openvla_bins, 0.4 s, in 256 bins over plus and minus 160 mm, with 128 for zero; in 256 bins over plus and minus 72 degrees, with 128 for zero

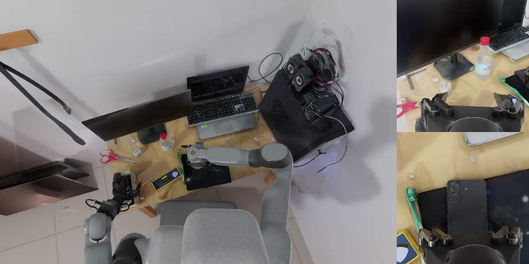R 3 184 1413, 0 27 96, 100 1 -1, 89. L -316 227 1191, 24 -51 83, 95 29 -10, 89. Camera 1406, 0 -37 -93

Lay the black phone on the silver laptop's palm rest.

128 130 134 128 128 128 139 128 128 128 128 128 128 255
